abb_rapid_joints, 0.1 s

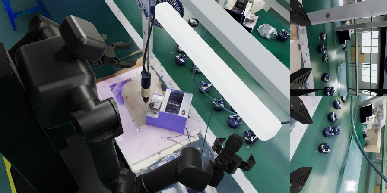R joints 2 -24 -34 -120 9 57 68, 489 -440 159, 75 32 -57, 40 -92 0, 108. L joints 48 14 9 -144 13 16 -5, 373 221 140, 95 -18 -27, -19 -98 -1, 108. Camera -82 -717 1238, 28 51 -82, 88 -48 0
T_ROB_R: MoveAbsJ [1.6,-23.9,-33.9,-120.0,9.4,56.8,68.4], vmax, fine, tool0;
T_ROB_R: g_MoveTo 107.8;
T_ROB_L: MoveAbsJ [47.6,14.2,9.2,-143.9,13.3,15.9,-4.8], vmax, fine, tool0;
T_ROB_L: g_MoveTo 107.8;

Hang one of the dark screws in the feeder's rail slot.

T_ROB_L: MoveAbsJ [47.2,15.1,9.7,-148.3,14.4,24.6,-3.7], vmax, fine, tool0;
